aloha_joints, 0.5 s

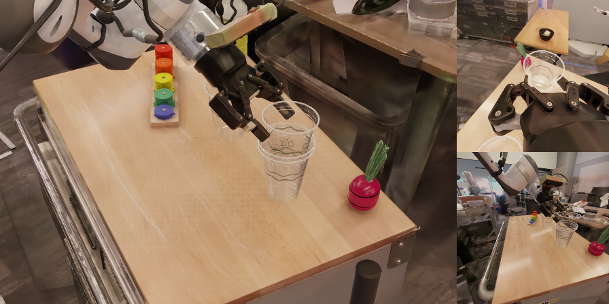R joints 4 25 0 -103 -55 103 -53, 599 -159 132, -11 -81 -57, -99 11 3, 74. Camera -230 -506 819, 68 36 -64, 47 -89 0
[0.071, 0.438, -0.006, -1.802, -0.968, 1.790, -0.927, 0.85]

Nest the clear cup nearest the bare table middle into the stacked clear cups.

[0.070, 0.426, -0.006, -1.829, -0.970, 1.803, -0.889, 1.00]
